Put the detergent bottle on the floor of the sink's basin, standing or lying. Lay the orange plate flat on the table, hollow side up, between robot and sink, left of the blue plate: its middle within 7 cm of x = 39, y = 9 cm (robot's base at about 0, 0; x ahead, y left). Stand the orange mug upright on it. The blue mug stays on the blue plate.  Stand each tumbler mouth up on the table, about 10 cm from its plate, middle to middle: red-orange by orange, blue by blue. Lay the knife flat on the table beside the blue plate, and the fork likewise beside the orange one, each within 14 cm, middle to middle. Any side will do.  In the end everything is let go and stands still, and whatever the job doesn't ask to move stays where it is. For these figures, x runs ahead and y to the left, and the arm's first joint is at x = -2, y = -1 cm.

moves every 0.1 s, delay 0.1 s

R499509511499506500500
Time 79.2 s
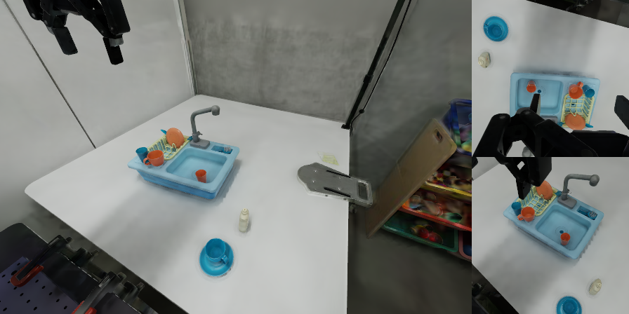C539 R437521336490599506404489526088e382443230

R497517523498511499500
R496525534498516499495
R495531541497518499495
R495533544497520500493
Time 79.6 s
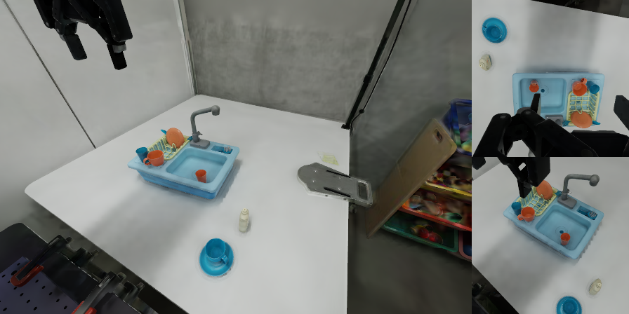C539 R436524341492600505407491535085e383442233

R495532545497520500500
R496530546497521500495
R497527547497521500500
R497527548498521500494
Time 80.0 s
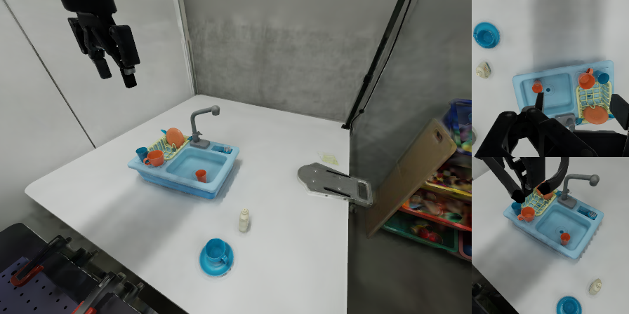C539 R435535352494600504415493552079e386442244

R497527548498521500500
R497527548497521500494
R497528548497520500500
R497528549497520500495
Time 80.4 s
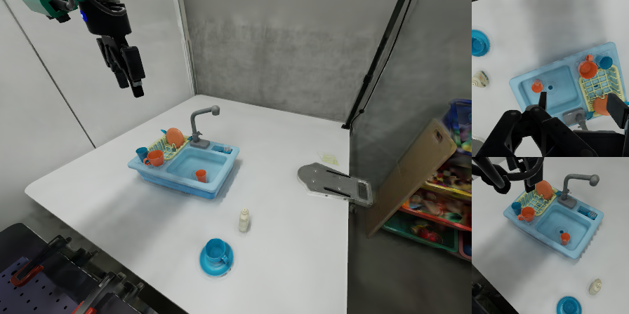C539 R433543363495600503427495568072e390442255

R498528549497520500500
R499529549497520499494
R500529549497520499500
R500529549496520498494
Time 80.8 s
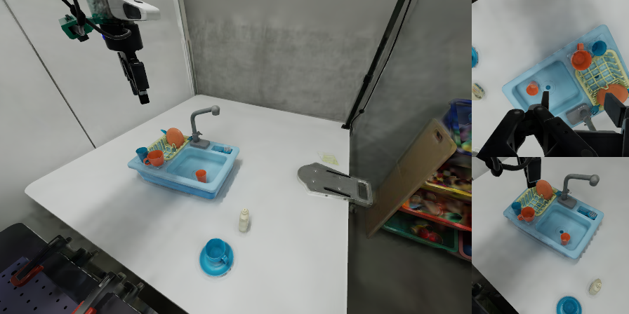C539 R432551374495600501442496581067e394445267

R500529548496520498500
R500529549496520497495
R500530549496520497500
R501530549496520497495
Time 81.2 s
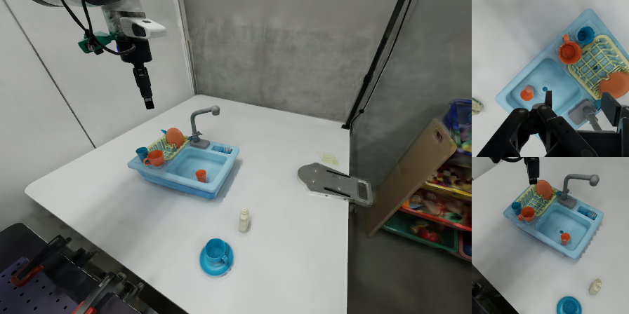C539 R430560386495600499459499591061e398450280

R501530549497520497500
R502530549496520497495
R502530548496520497500
R502530548496520497495
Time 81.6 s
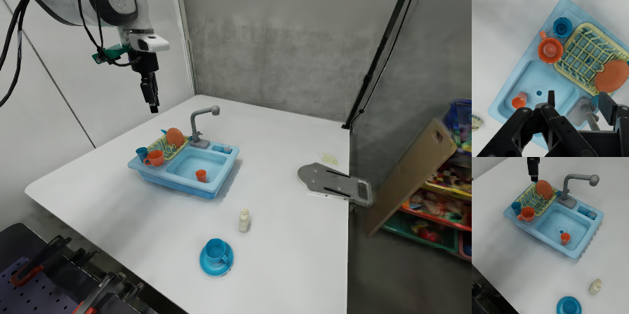C539 R429569397496600497478501598055e400457292

R502531546495520497500
R502530545495520497495
R501530545495520497500
R501530546495520498495
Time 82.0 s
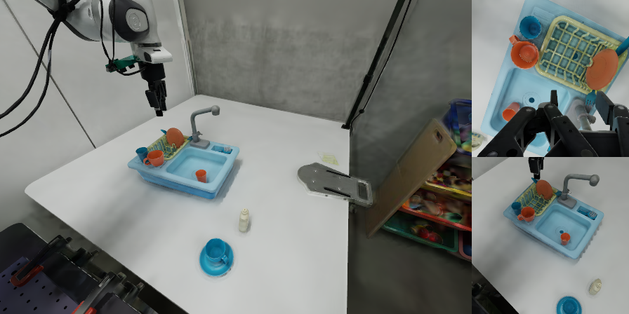C539 R428578409496600496497504600049e402468303

R500530546495520498500
R501522535496515498500
R500521533496514499500
R499519529497513499500
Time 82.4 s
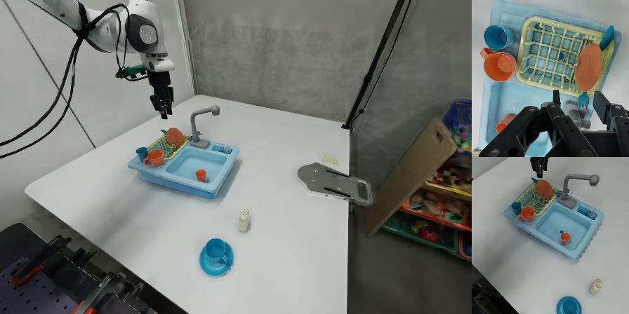C539 R428586419497600493514507599045e402480313

R498517528497513500500
R498513523498510500500
R498513518498507500495
R498513514498506500495
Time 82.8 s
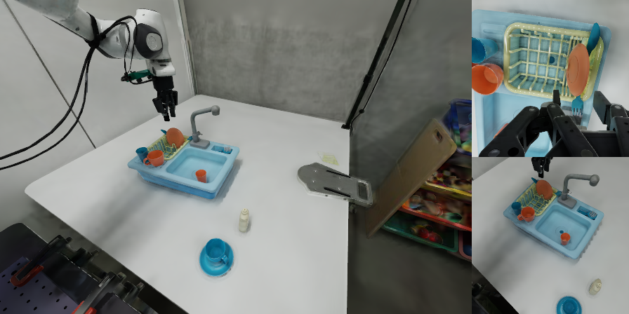C539 R428591425497600492525509597045e402489318

R498512511498505501500
R497511509498504501500
R498509508499504501500
R498508507499504500500
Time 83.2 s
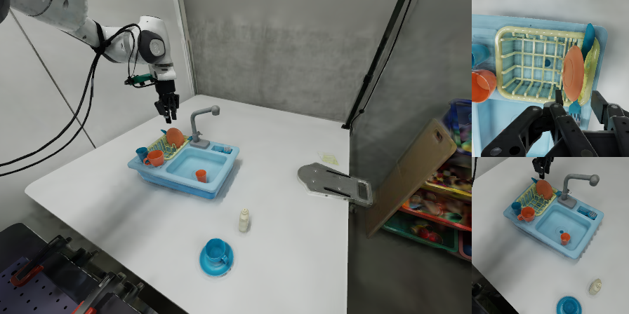C539 R428595427497600491528510596040e402495320

R498508507499504500500
R497507507499503500500
R497505506499503501500
R498502505
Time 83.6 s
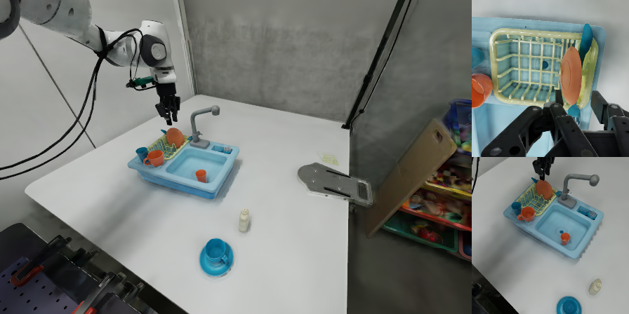C539 R428598428497600491530510595040e402497321

R498500503
R499499503
R498498502
R498498502
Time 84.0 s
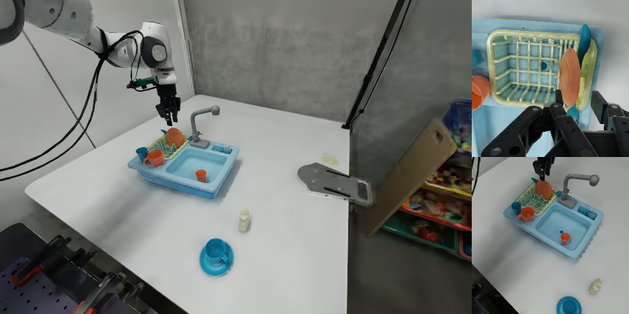C539 R428598428497600491530510595040e402499322

R498499502
R499500502
hold
hold
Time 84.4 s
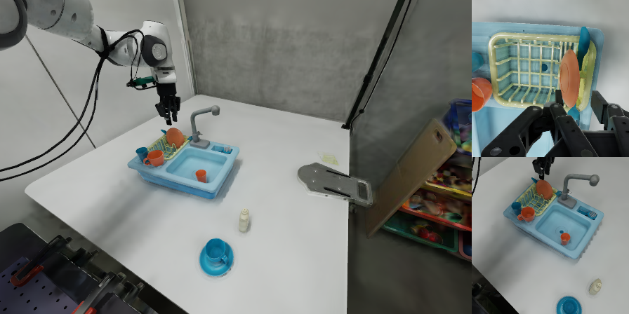C539 R427598429496599490532511594040e402500322

hold
hold
hold
hold
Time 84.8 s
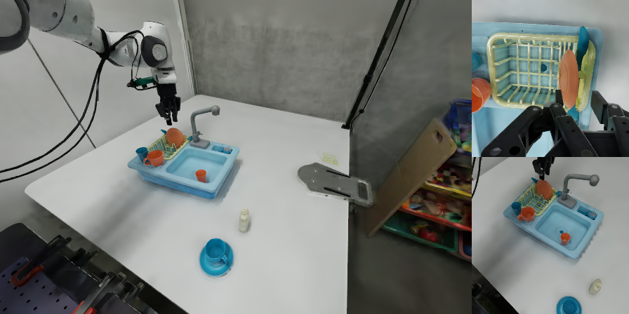C539 R427598429496599490532511594040e402501323

hold
R500509498500501500500
R500518497500502500500
R501527496500503500500
R501534497500504500500
R501529499501503499500
R501522500
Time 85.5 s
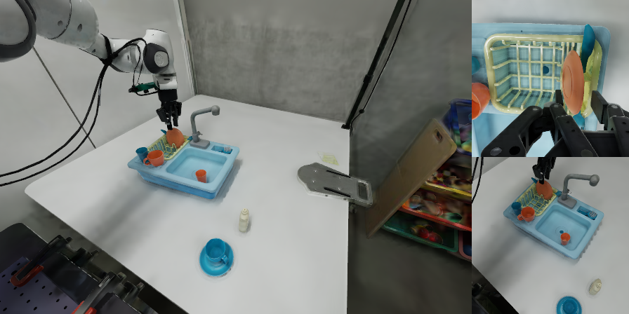C539 R427605427495599488534513593040e402503323

R501512502502501499460
R501506503502500499460
R500502503502500499464
R500501503502500499474
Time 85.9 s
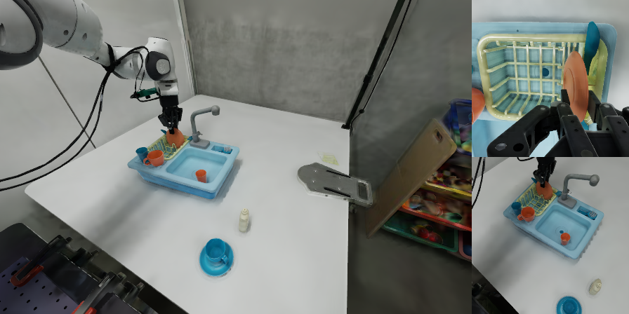C539 R427609427496599488535513593022e402506324

R500501503502500499484
R501502503502500499492
R498499496502500500493
R496496489502500500493
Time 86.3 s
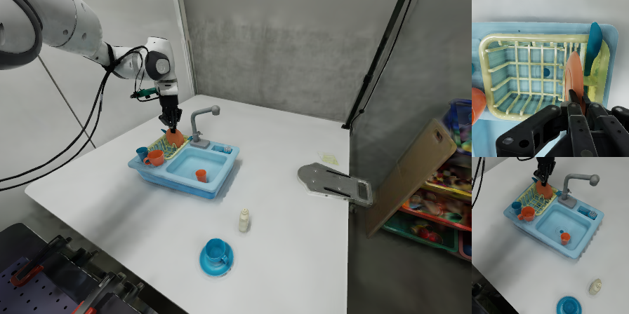C539 R427609427496599488535513593008e402505323

R494489483
R492482478
R492473477
R493464478501500500495
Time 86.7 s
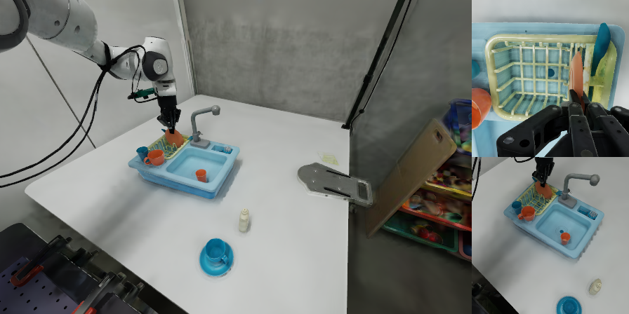C539 R426608425496599489536512593006e401499322

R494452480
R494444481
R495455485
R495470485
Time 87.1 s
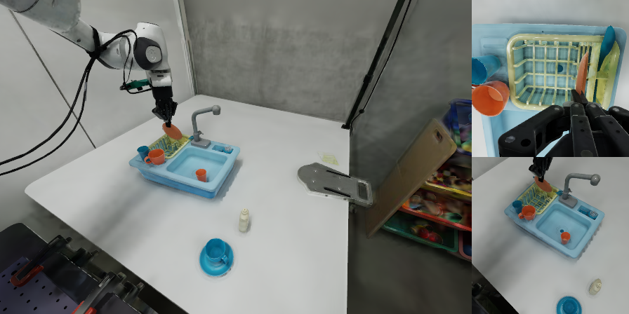C539 R425597422497600491536510593002e400490319

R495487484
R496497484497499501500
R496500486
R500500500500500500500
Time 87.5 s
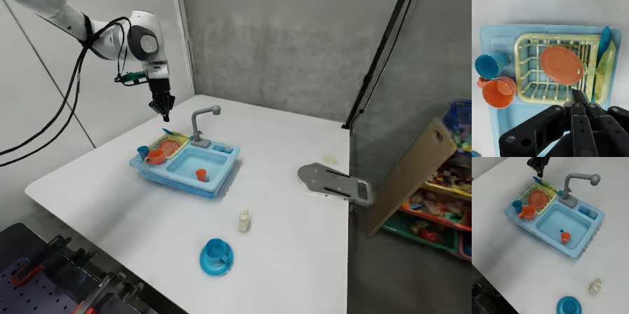C539 R425592421496600491536509593001e399485316

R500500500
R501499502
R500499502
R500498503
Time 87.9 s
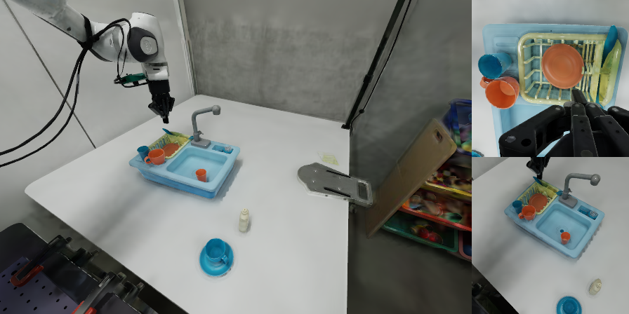C539 R425593419496599490536510593001e399484316

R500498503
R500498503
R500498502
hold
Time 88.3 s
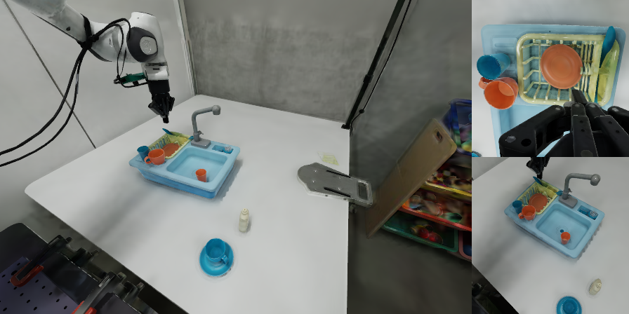C539 R425592420497600492536509593001e399484316

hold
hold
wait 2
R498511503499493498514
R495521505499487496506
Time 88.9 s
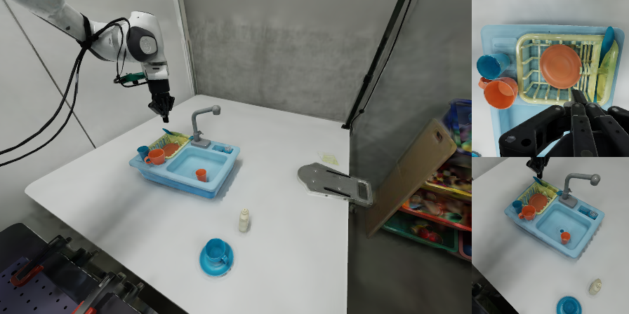C539 R425592420497600492536509593002e399484316

R493530508500481495510
R494537511500477493500
R496540512500476492511
R498540513500475491506
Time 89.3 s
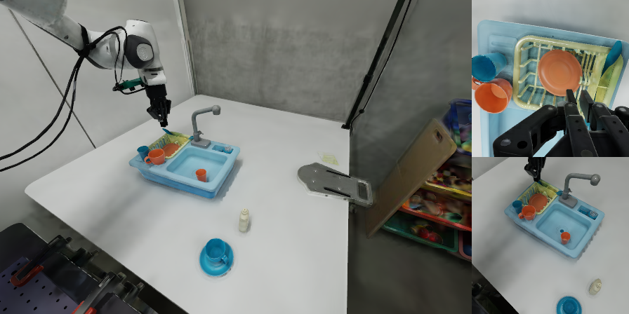C539 R421598421501600492522508597015e397486318

R498539514500475491510
R499536514500476492506
R501527513500481493500
R505524512500487495500
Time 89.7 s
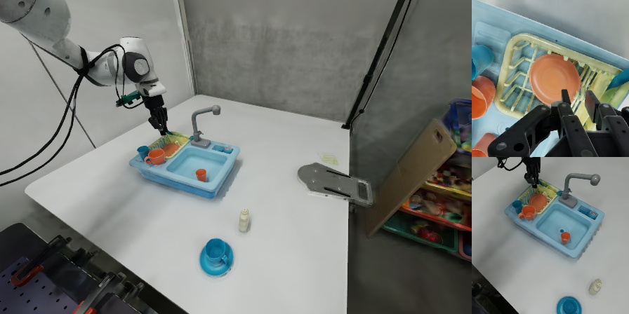C539 R418609423508599493502507600026e394491320

R509520511500492496500
R511518511500495497500
R511515511500496497500
R509514510500496498500
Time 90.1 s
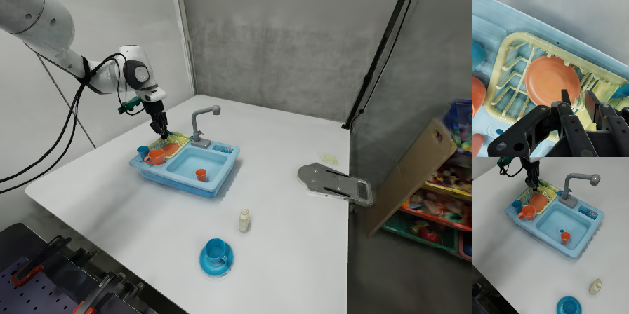C539 R418614423511599493496507600026e394494322

R508514510500496498500
R508514509500496498500
R508514509500496498500
R508514508500496498500
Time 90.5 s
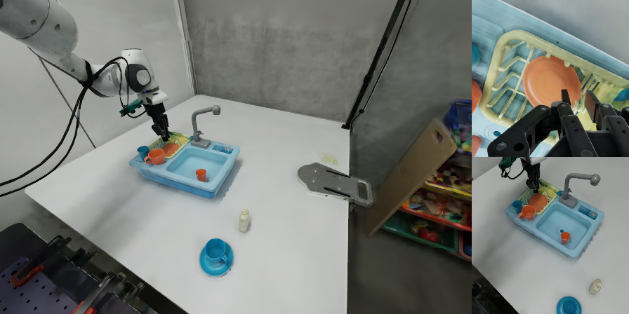C539 R419616423511599493496507600026e394496322

R507513507500496498500
R507511507500497498500
R507508508500497498500
R507506508500497498500
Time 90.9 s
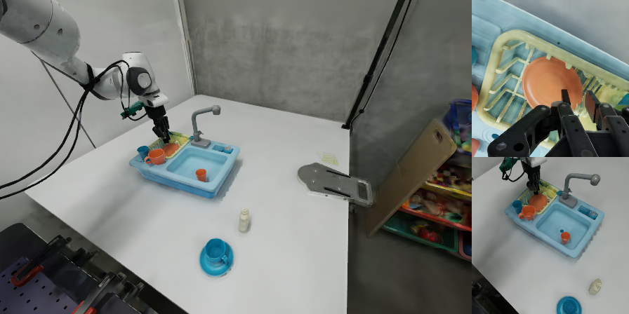C539 R419618423511599493496508600026e394497323

R507505508500497498500
R506505508500497498500
R506505507500497499500
R504504506
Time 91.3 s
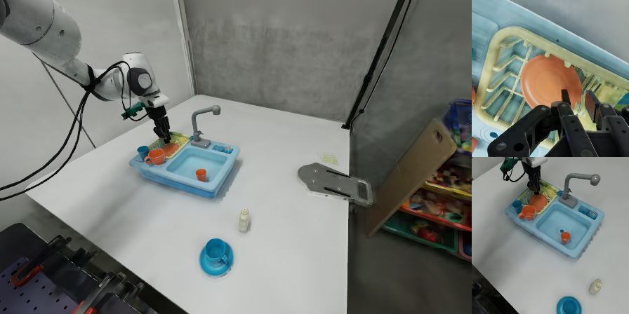C539 R420619424512599493494507600026e394498323

R503502504
R501500502
R498498500
R497498498
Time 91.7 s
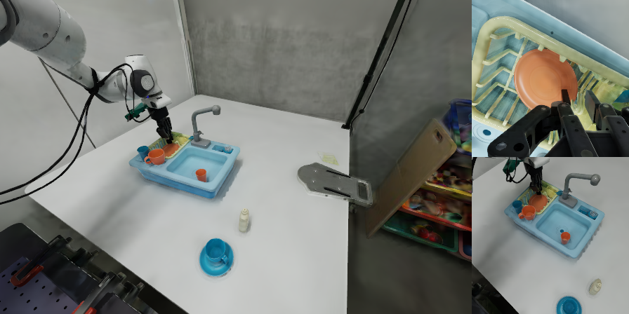C539 R421620425513599494493507599026e395501324

R497498497
R498498497
R499498497
R499498498
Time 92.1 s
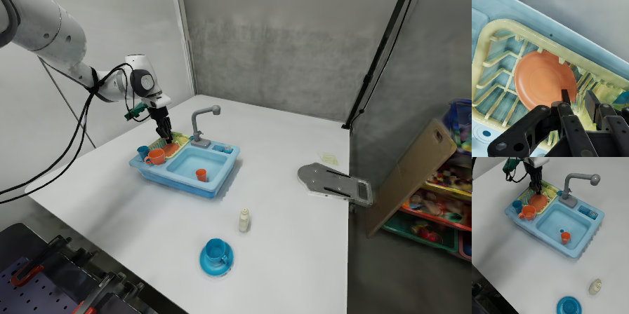C539 R421620425513599494493507599026e395501324

R500498498
R500498498
R500498499
R500502500
R500505501
R500505501
R500508501
R501511501
R501513500
R501514499
R501513500
R500511500
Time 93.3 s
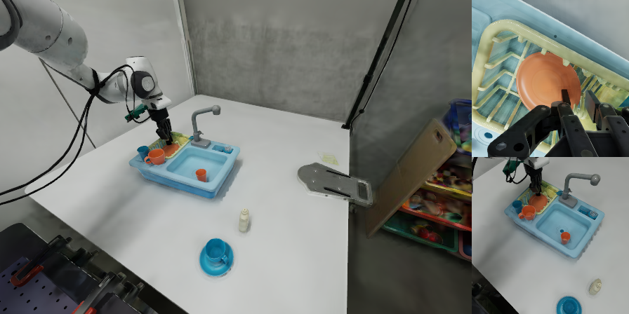C539 R421622424512599492493509599026e395502324

R500509501
R500508501
R500507502
R500507502
R500507502
R500507502
R500506502
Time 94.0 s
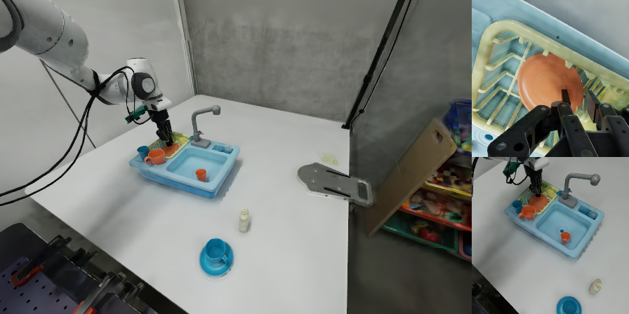C539 R421623424512599492493509599026e395502324

R500505501
R500503501
hold
hold
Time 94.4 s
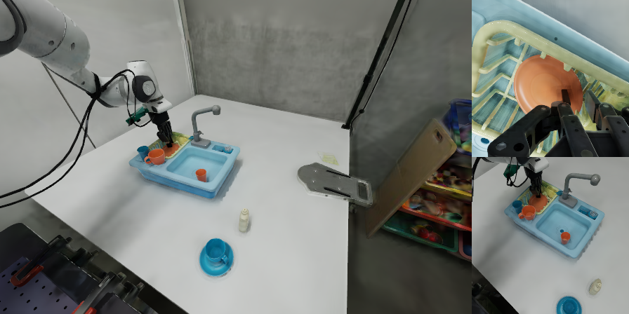C539 R421625424512599493492508599026e395503324

hold
hold
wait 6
R500499499500500499475
R500499499500500499475
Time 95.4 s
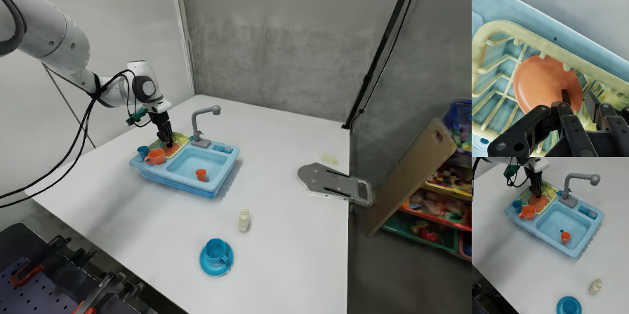C539 R421625424512599493492507599024e395503324

R500499499500500499478
R500499499500500499488
R500498496500500499489
R500497493500500500490
